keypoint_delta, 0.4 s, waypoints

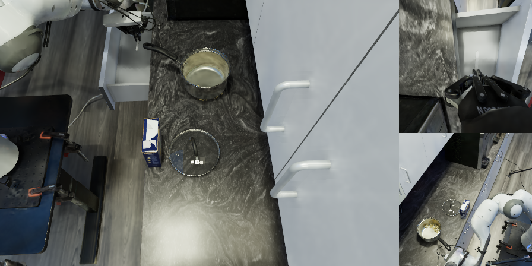R -259 876 890, 12 99 -2, -99 12 2, 9. Camera 880, 0 89 46, 100 0 0

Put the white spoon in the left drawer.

R471613502496500503515499504
